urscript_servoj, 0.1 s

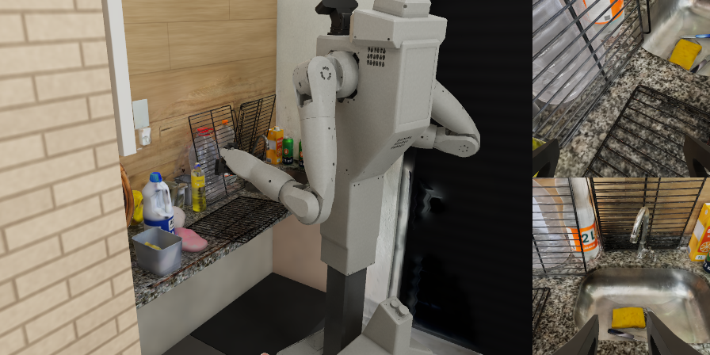R joints 34 -40 10 141 -30 -23 -18, 387 -164 300, 90 31 -32, 33 -95 0, 34. L joints -19 9 14 -118 -20 33 56, 463 256 180, 66 -45 -60, -59 -80 -6, 88. Torso joints -109. Base. Camera -1160 1262 850, 76 -56 -34, -59 -81 0
servoj([0.5936, -0.6903, 0.1820, 2.4567, -0.5312, -0.3956, -0.3136]) # right
rq_move(158) # right
servoj([-0.3323, 0.1576, 0.2358, -2.0655, -0.3515, 0.5777, 0.9743]) # left
rq_move(5) # left
set_torso([-0.109])
set_base([0.000, 0.000, 0.0000])

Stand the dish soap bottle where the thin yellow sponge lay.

rq_move(155) # right
servoj([-0.3757, 0.0823, 0.3604, -2.0671, -0.2732, 0.5178, 0.9269]) # left
rq_move(0) # left
set_base([0.000, 0.000, 0.0006])
